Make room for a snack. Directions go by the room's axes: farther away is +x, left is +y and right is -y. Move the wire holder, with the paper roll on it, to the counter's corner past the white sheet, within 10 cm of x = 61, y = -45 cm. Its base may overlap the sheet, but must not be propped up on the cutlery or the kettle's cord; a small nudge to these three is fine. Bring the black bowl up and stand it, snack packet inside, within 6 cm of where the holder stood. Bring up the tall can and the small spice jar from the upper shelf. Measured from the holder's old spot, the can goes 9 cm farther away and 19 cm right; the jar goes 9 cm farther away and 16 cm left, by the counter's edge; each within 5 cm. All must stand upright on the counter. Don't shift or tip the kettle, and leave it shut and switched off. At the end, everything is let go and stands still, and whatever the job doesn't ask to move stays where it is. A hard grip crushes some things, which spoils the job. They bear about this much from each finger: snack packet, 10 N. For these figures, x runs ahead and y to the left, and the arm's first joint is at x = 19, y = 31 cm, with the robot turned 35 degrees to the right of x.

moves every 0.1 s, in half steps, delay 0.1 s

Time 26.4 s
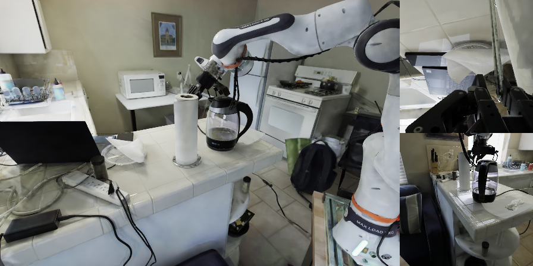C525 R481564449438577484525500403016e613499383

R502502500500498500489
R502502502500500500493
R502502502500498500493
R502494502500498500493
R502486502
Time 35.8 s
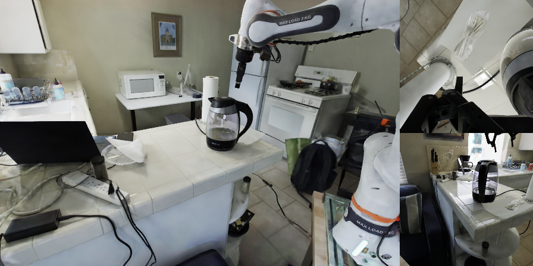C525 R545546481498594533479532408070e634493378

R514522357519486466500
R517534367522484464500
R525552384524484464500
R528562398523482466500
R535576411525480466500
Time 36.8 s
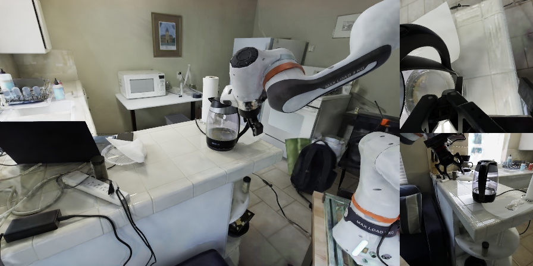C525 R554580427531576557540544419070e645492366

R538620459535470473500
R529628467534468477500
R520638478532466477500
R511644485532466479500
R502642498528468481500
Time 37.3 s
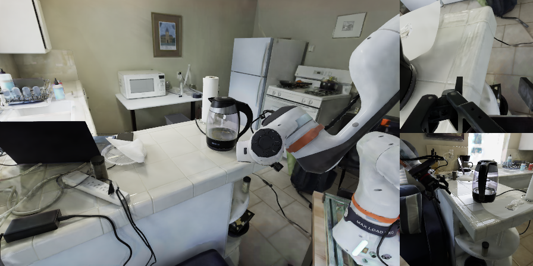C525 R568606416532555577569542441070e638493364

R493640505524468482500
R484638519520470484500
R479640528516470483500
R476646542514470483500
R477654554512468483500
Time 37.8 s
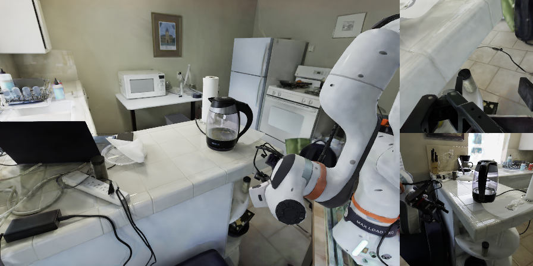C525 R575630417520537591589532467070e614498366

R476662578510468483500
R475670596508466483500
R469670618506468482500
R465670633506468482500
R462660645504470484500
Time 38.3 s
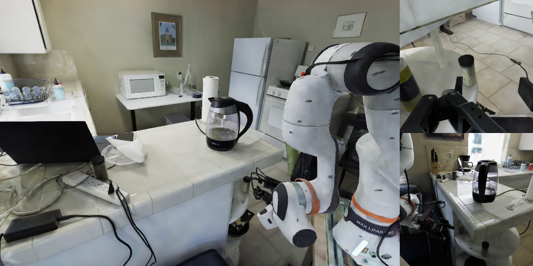C525 R578654429501530595599513495070e586514371

R461652651501470486500
R462630643501476490500
R461612633501480494500
R463580597500488502500
R461554567499494508500
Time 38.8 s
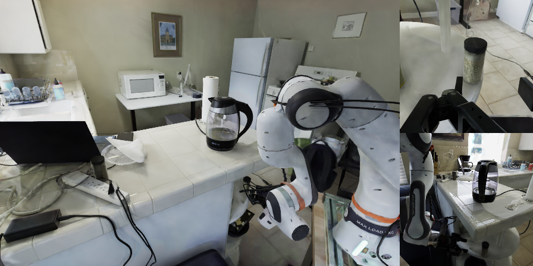C525 R577675450487530595599496515070e570535380

R464534543499500512500
R463522533499502514500
R463516531499502514500
R465516531497502514500
R471514529499504512500
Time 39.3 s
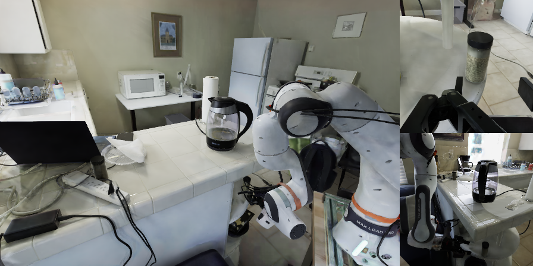C525 R575679453484530594598495518070e568541383

R482512524499504510500
R491510515499502506500
R497506506
hold
hold
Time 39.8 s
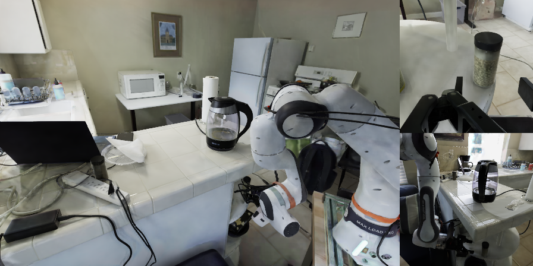C525 R572681457484530594599500516070e568542384

R500496496
R498496496
R498496496
R498496496
R498496496
R498496496
R498496496
R498496496
R498496496
R500494498
R500494498
R500494498
R502494500
R500494500
R500496500
hold
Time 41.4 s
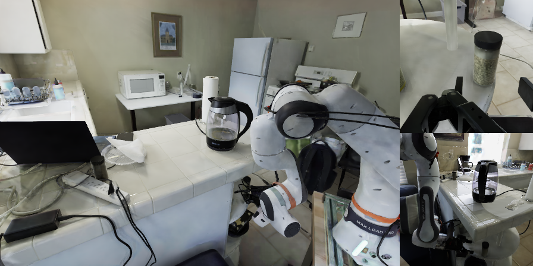C525 R572681457484530594599500517070e568542384

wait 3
R500506526
R497514550
R495522578
R493534596
R492546602
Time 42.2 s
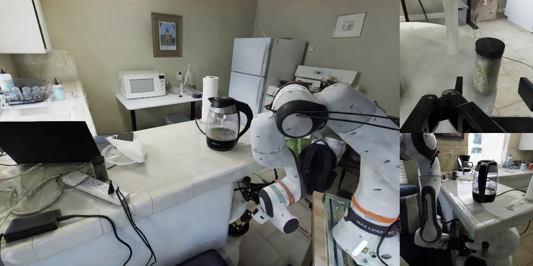C525 R571680462483529594598500518070e568542386

R492554600
R494554586
R493554572
R493546548
R495538532
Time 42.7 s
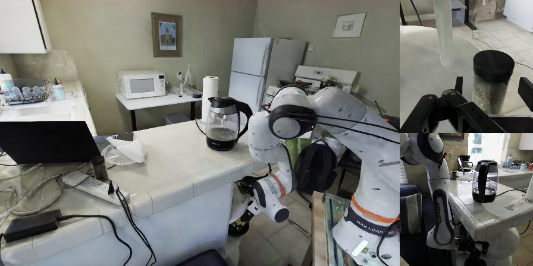C525 R570683476484529594599501517070e569546393

R496532518
R499528512
R499526512500498498460
R499526512500498498460
R501522512500500498460
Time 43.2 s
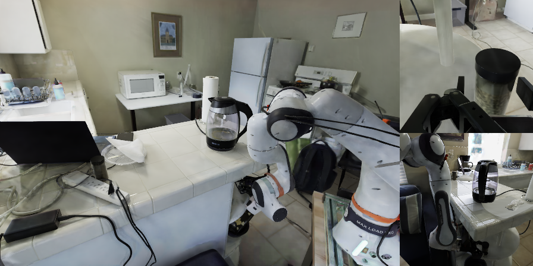C525 R570685478483529594599500517061e568549394

R501518508500500500460
R501510506500500500460
R502508502498500500460
R502502498498500500460
R502496496498500500460
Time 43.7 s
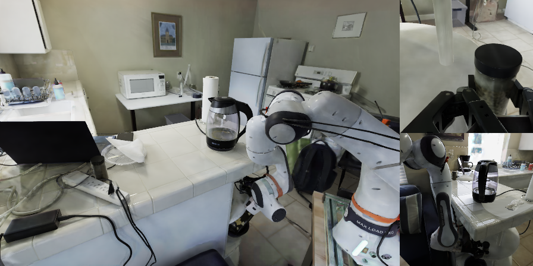C525 R569687479483529594598500518043e568551395

R502486496
R502476496
R502476496
R503476494
R501476494
R501476492
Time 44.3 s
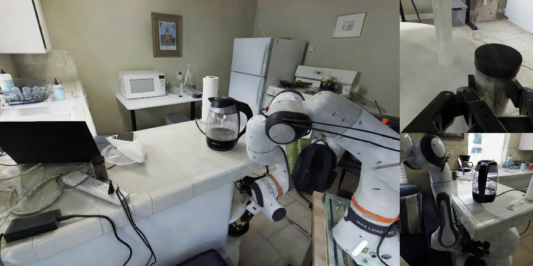C525 R570687480483529594598499518043e568551395

R501476492
R501476492
R501476492
R503478494
R502484496
R500490498
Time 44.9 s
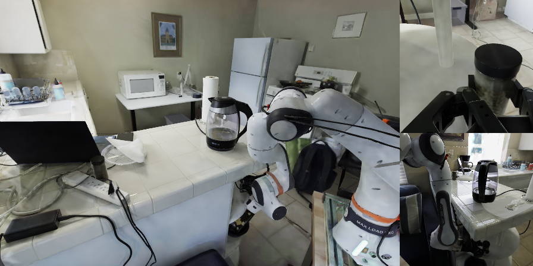C525 R570685479483530594598500517043e569548394

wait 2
R498504500
R498504500
R498504500
R498504500
R498504500
R500504502
R500504502
R502504502
R502504502
R500504502
hold
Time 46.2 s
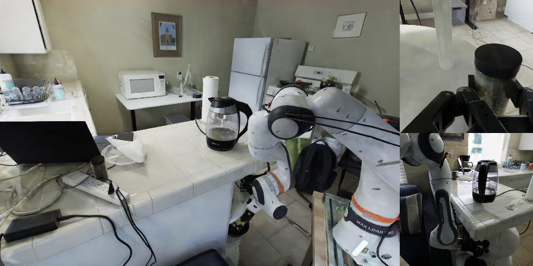C525 R570684479483530594598500518043e569547394

hold
R498500504
R498500504
hold
hold
hold
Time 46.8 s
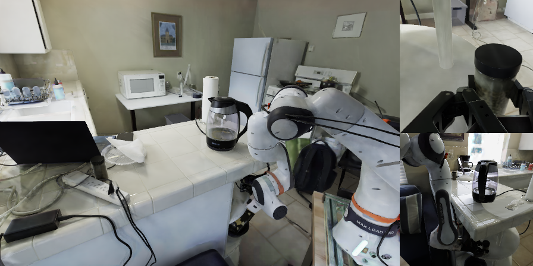C525 R570684479483530594598499518043e569547394

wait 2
R502496474
R507492448
R508484412
R511474387500504502490
R507458362
R500440349500506502490
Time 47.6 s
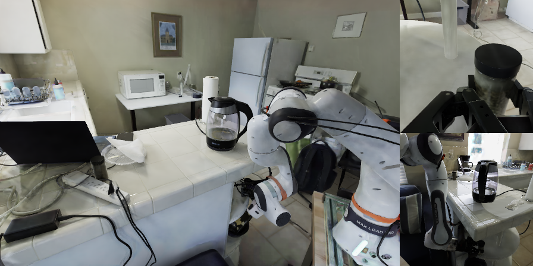C525 R570685469483530594598499519043e568547389

R491422338500508502490
R484408332500508500490
R474394333500508498490
R467384336500508498490
R458374349498508496490
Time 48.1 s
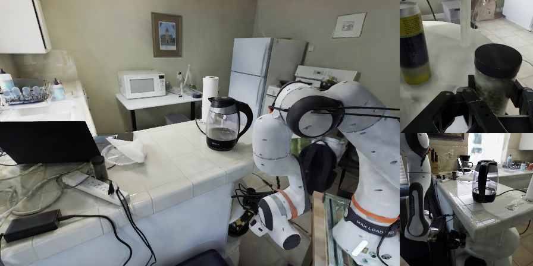C525 R565676440485529595599501515043e569536374

R451366359498506496490
R444358374
R437354383
R432350393
R427350401498500498490
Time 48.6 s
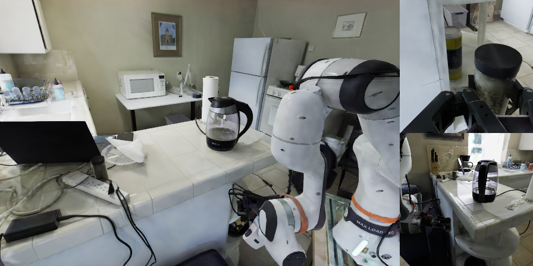C525 R552656414487529595599501513043e581519362

R420348408
R414348413498498496490
R405350419
R401352424498498496490
R394356434498498496490
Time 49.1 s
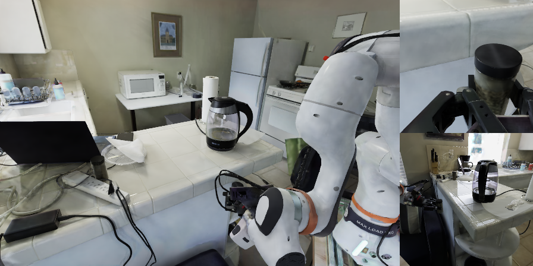C525 R534631397485528595599501515043e596506358

R389360439496498496490
R384368455496498496490
R379374466496498496490
R369384487496498496490
R361394505496498496490
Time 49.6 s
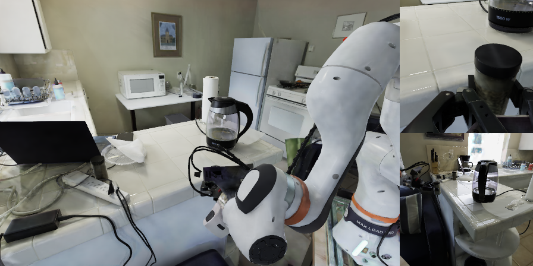C525 R512606388482528594598502519043e603502357

R349408524496496496490
R338422537498494496490
R340454537498490496490
R346482534498488496490
R365518527498488496490
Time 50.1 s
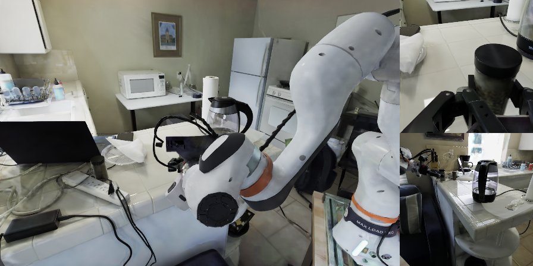C525 R487589393480528594598502520043e598505359

R379538521498486496490
R409556511498488496490
R433564504496490496490
R454558498496492498490
R466550495496494500490
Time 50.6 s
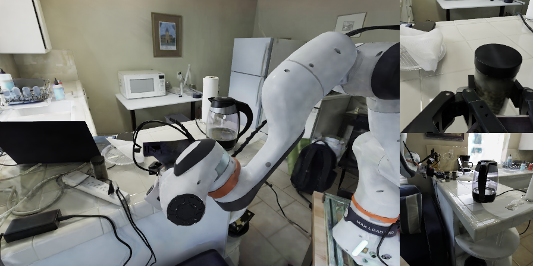C525 R473597397477528593597499524043e587513360

R472538495498494502490
R474530496498494502490
R476524496498494502490
R476520496496494504490
R476516496496494504490
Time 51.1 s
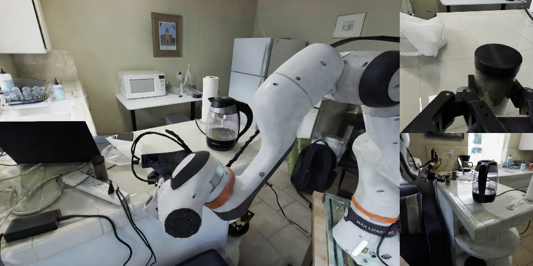C525 R472605397477528593597498524043e583517360

R478512496496494504490
R478506496496494504490
R478502494496494502490
R478500494498494502490
R478500494498494502490
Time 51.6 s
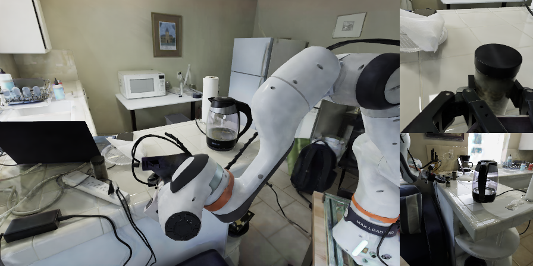C525 R472607397477528593597498525043e582518360

R478500494498494502490
R482500496
R488500499
R494500499
hold
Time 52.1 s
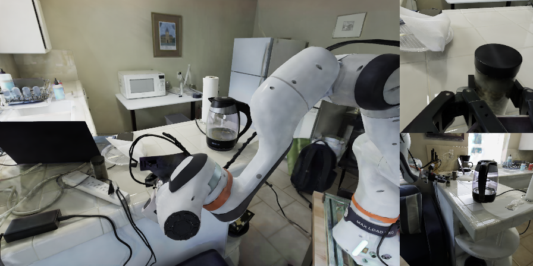C525 R469607396474529592596500527043e582518360

hold
hold
hold
R502498502500500500527
R502498500500500500527
R508490477500500500527
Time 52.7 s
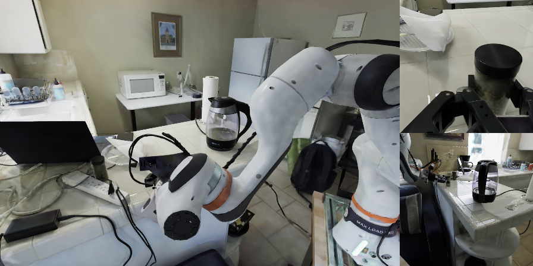C525 R469607396474529592596500527047e582518360

R517482451498502500519
R525472426498502500509
R535460407
R550462418500506498500
R558468435502508498500
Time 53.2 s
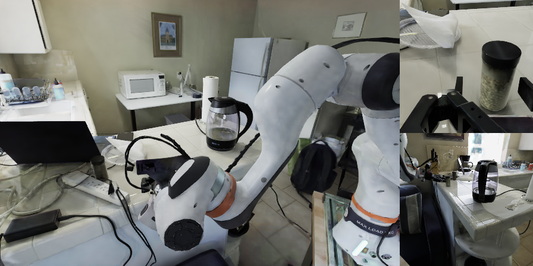C525 R469604387472529591596501529070e583517357

R584490462506512501500
R611510478508516503500
R649532492512522505500
R679546497515526509500
R697552501519526512500
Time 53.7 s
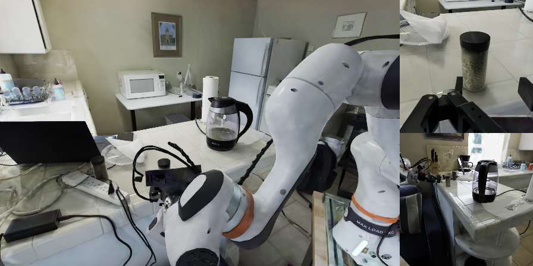C525 R480605380477524594597502523070e585516353

R702554505521526512500
R704554513521526514500
R701554523523526514500
R693556537523524514500
R688560548523522514500
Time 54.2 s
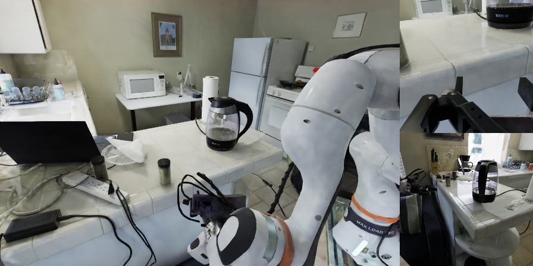C525 R512618381489512599599507510070e586516349

R679564563523520516500
R671564577521518516500
R660562594521516516500
R651558607518514518500
R637560620516512518500
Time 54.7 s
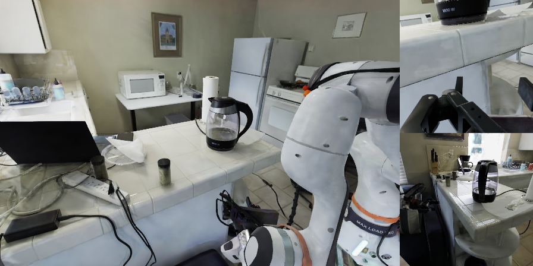C525 R540633394498501600599516502070e581521348

R626562629512508519500
R607564639510504519500
R597564644508500519500
R582564650510496519500
R572566654512492519500
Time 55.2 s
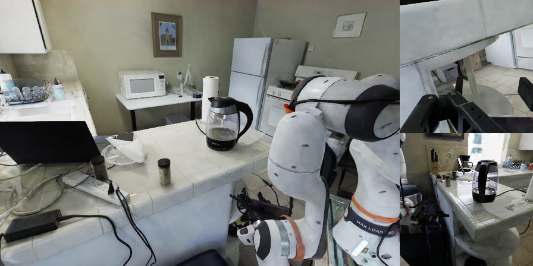C525 R559645418502494600596526500070e573531352

R548562649516486518500
R527560641518480518500
R490552622523474516500
R460546605523470514500
R432542582518456504500
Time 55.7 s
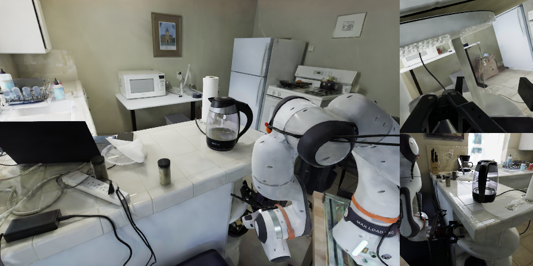C525 R564656445492485598593535513070e564548358

R417536564515442493500
R422526541510434481500
R430518521509432473500
R440510500507432467500
R451504489507434465500
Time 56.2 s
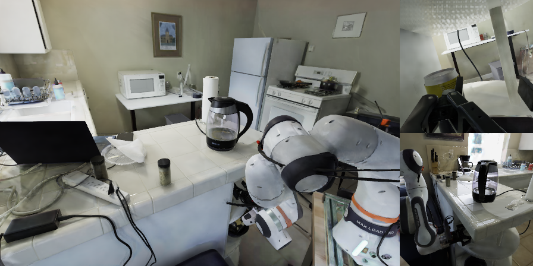C525 R550666457457484589585526546070e561563358

R462498480507440465500
R468494477507442467500
R474492475509448471500
R478490478511452473500
R488486481508468483500
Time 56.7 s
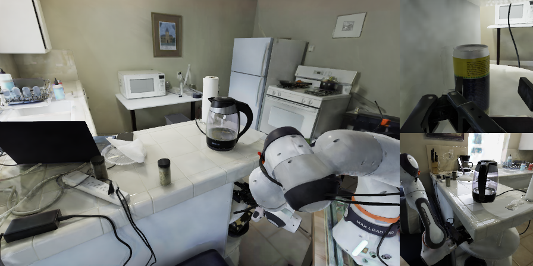C525 R542670455426497568567505574070e561571352

R495482485505480492500
R499478486502488500500
R499476488502492502500
R501476490502494504500
R503474492502494504500
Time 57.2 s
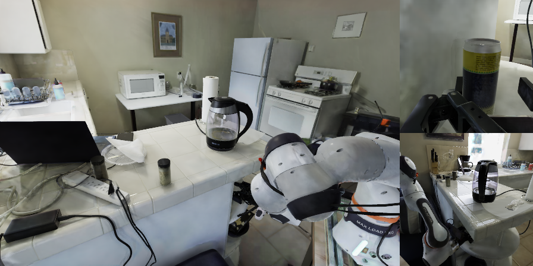C525 R540671454420501560560499580070e561574349

R503478494
R502486496
R500492496
hold
hold
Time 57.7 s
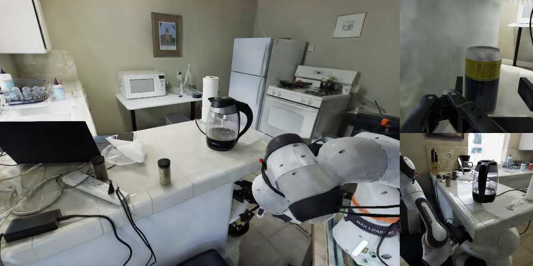C525 R541668453419500558558500581070e562574348

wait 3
R476508518
R452516536
R429524551500500500500
R419534567
R427538569
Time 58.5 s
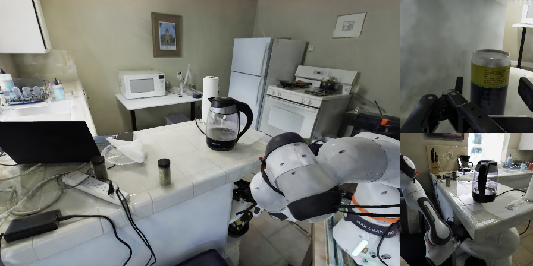C525 R534668455417499556556501583070e561574349

R438540564
R459536548
R477532532
R490530519501502494500
R495526514501502494500
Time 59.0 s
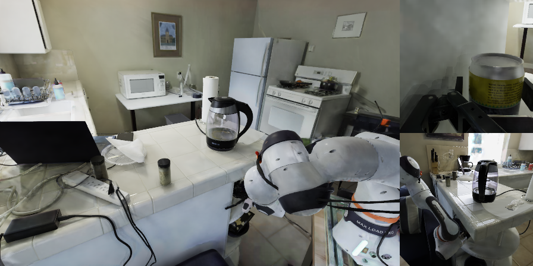C525 R526669463418498557557502582070e560575355

R497524512501502494460
R495518512502502496460
R497512510502502498460
R499508506500502500460
R500508504500502500460
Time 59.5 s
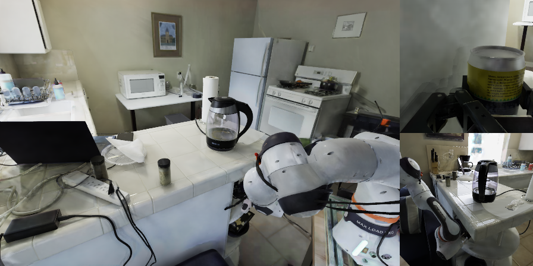C525 R525672464418500557557501582056e560576355

R500508502500502498460
R502502502
R502496500
R504486500
R504476500
R504476498
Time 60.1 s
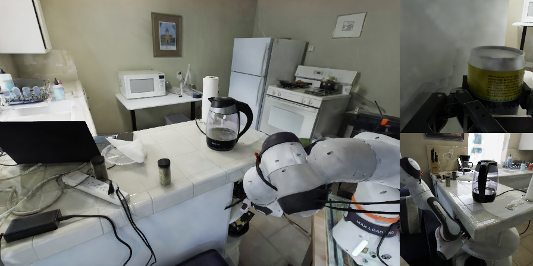C525 R525672464418500557557500582056e560576355

R502476496e502484484
R503476494e502484484
R503476492
R501476490
R503476490
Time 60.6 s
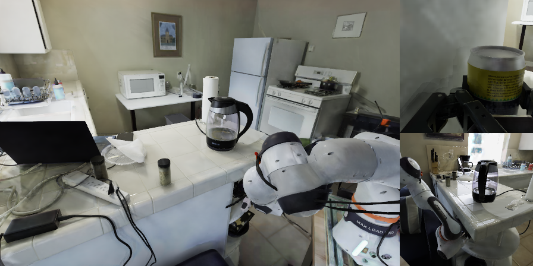C525 R525672465418501557557499582056e560576355

R503476490
R503478492
R502480496
R502484500
R502490502
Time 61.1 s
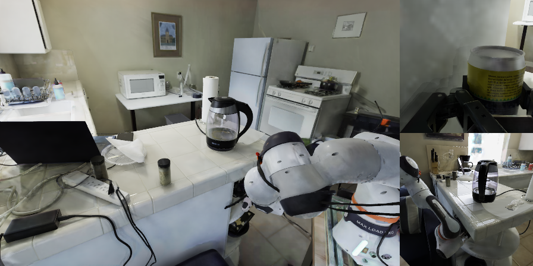C525 R525670464418501557557499582056e561575353

R502494504
hold
hold
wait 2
R521500488
R545498474502504502490
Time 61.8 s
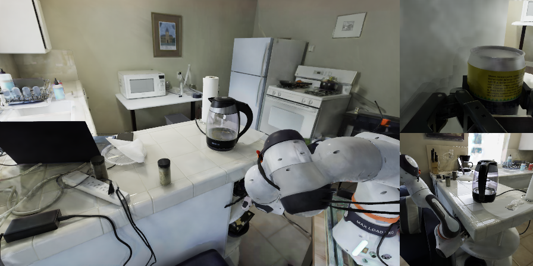C525 R525668464418501558558500582056e561574353

R576496459502516502490
R596492445502524502490
R592490446502536500490
R579484455502544498490
R563484470502552498490
